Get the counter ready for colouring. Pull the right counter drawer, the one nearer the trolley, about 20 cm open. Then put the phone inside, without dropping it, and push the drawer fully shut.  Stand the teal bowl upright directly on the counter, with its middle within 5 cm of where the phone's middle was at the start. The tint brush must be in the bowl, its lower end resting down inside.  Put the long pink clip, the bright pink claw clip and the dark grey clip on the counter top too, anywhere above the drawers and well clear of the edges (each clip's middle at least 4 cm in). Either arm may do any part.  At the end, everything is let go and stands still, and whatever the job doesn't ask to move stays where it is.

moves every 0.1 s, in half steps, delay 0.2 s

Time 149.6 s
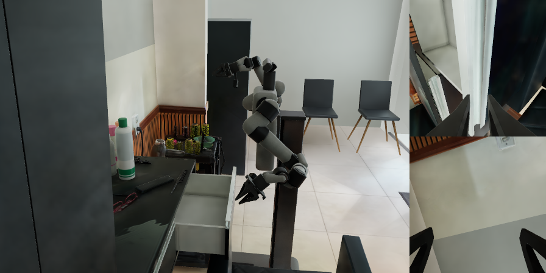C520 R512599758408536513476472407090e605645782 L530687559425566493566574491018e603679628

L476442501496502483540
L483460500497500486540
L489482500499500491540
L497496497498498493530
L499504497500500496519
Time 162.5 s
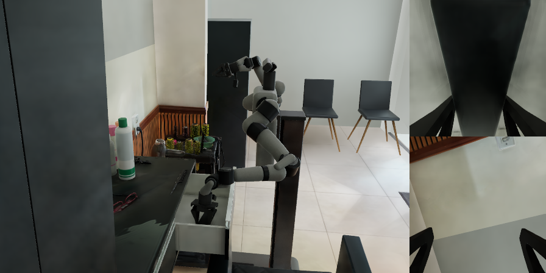C520 R512599758408536513476472407090e605645782 L496724568492598481595501468049e587666595

L497512497e493516512
L499512497
L504512500
L503506499
hold
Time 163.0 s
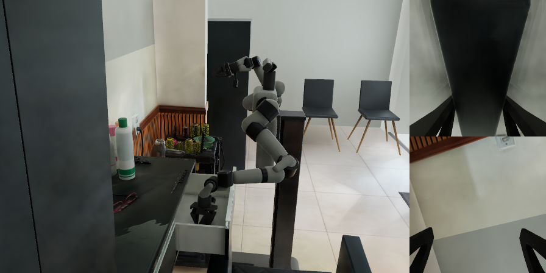C520 R512599758408536513476472407090e605645782 L496727568493598480595500469049e586667596

hold
hold
L500502500498500499519
L500502500498500499519
L499502502500500500518
hold
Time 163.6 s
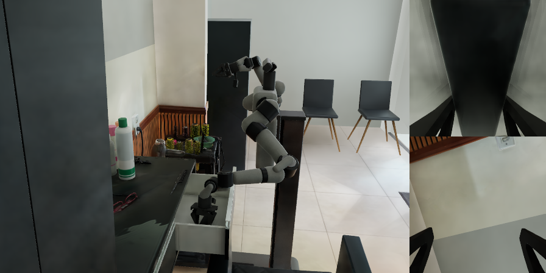C520 R512599758408536513476472407090e605645782 L496727567494598479595500469056e586667596

hold
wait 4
L500482500
L500462500501500503500
L501428498502500507500
L502412501502502507500
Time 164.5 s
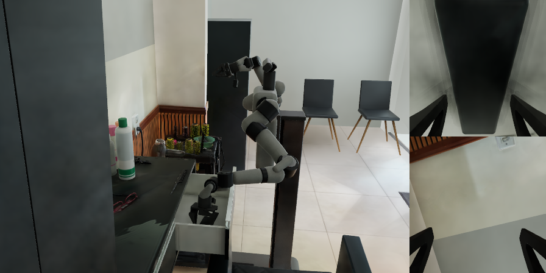C520 R512599758408536513476472407090e605645782 L496726567493598480595500469066e586668597

L511404500504504512500
L514402501507506520500
L523406501509506525500
L525414501511508528500
L526420499511508528500
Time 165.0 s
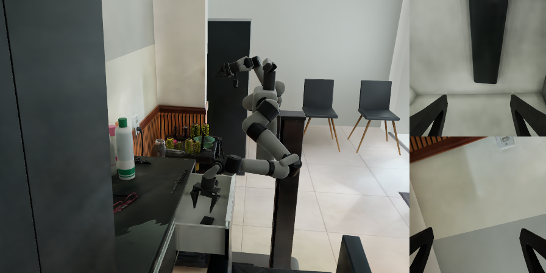C520 R512599758408536513476472407090e605645782 L496701567478596484593516467066e590667598

L522420498511506528500
L516438498508504523500
L512456498505502515500
L508482501504502506500
L505492498
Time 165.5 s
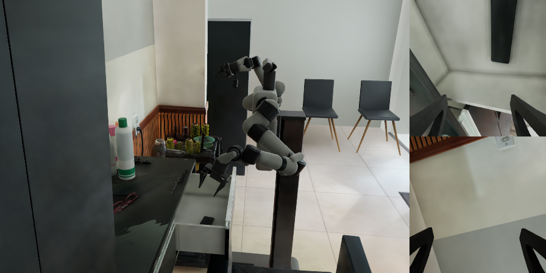C520 R512599758408536513476472407090e605645782 L500682567456590493585539463066e595668602

L503500497
hold
hold
L520500493502496505460
L537498487503492510460
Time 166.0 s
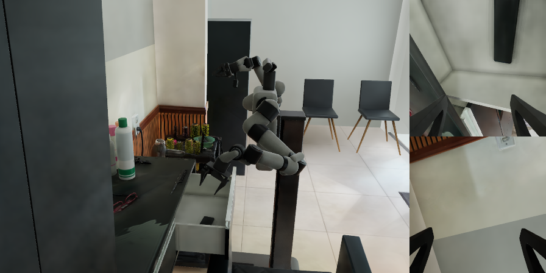C520 R512599758408536513476472407090e605645782 L501680567454589495584541463066e596668603

L559502480507486516460
L567502481510484519468
L566502481511484517484
L564504480511484517500
L566504481510484519500e509526553
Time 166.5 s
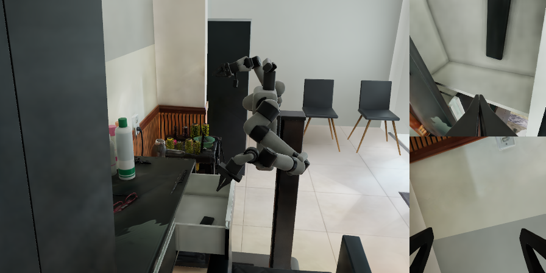C520 R512599758408536513476472407090e605645782 L512680563445584494581551472000e602671611

L571506478510482519500e504526555
L557530481507486516500
L540552486505490510500
L532562489505492509500
L515566495504494506500
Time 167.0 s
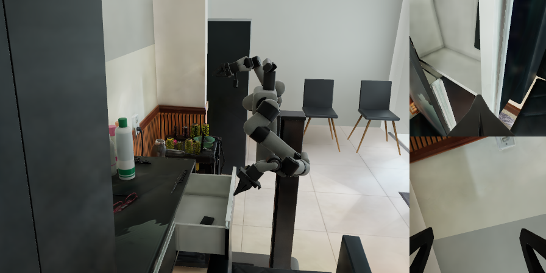C520 R512599758408536513476472407090e605645782 L527683559435576492576564485000e604676622

L500570500e451532526
L488562504e450528519
L475534503
L462516504
L463504507
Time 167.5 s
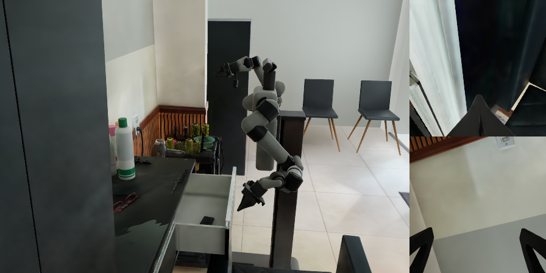C520 R512599758408536513476472407090e605645782 L530699557434574491575565489000e597682629

L472500506
L480498503
L480502503
L468500505
L458500507e488504497
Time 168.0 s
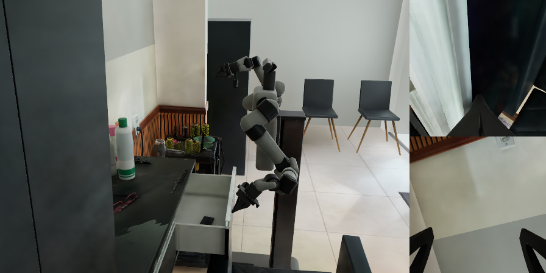C520 R512599758408536513476472407090e605645782 L525701558433574491574566489000e592684629

L447500509e484504498
L442498510
L434496510
L425494511
L425494511
